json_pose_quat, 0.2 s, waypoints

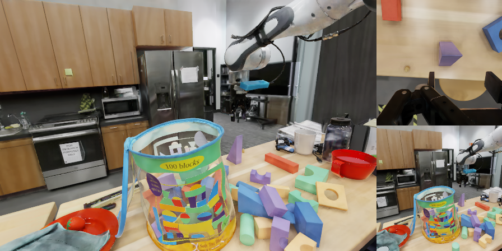R 648 -86 230, -1 1 -100, 8 100 1, 66. Camera 113 556 437, 80 -53 -27, -57 -82 -7
{"arm": {"position": [0.648, -0.086, 0.230], "rotation": [0.003, -0.042, -0.999, -0.003], "gripper": 0.066}}

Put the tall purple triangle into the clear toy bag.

{"arm": {"position": [0.650, -0.086, 0.187], "rotation": [0.003, -0.040, -0.999, -0.003], "gripper": 0.065}}
